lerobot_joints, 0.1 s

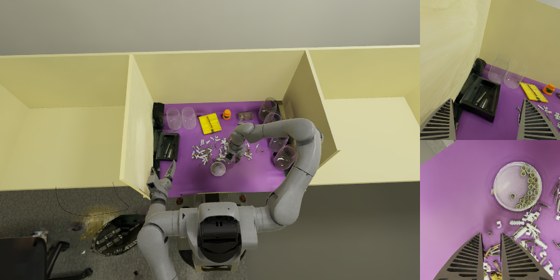R joints 50 -32 -144 -116 19 -10 47, 418 -136 35, 0 0 -100, 58 81 0, 32. L joints 142 -18 -10 -168 -17 31 -11, 348 265 157, 92 1 -39, 14 -94 30, 119. Camera -121 33 1352, 46 -2 -89, -4 -100 0
{"right_j1.pos": 50.1, "right_j2.pos": -32.5, "right_j3.pos": -144.2, "right_j4.pos": -116.5, "right_j5.pos": 19.5, "right_j6.pos": -9.7, "right_j7.pos": 46.5, "right_grip.pos": 27, "left_j1.pos": 142.1, "left_j2.pos": -18.1, "left_j3.pos": -10.1, "left_j4.pos": -167.6, "left_j5.pos": -17.0, "left_j6.pos": 31.4, "left_j7.pos": -11.1, "left_grip.pos": 99}

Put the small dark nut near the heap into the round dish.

{"right_j1.pos": 49.5, "right_j2.pos": -33.1, "right_j3.pos": -143.0, "right_j4.pos": -118.1, "right_j5.pos": 24.8, "right_j6.pos": -17.4, "right_j7.pos": 45.8, "right_grip.pos": 28, "left_j1.pos": 142.1, "left_j2.pos": -18.1, "left_j3.pos": -10.1, "left_j4.pos": -167.6, "left_j5.pos": -17.0, "left_j6.pos": 31.4, "left_j7.pos": -11.1, "left_grip.pos": 99}
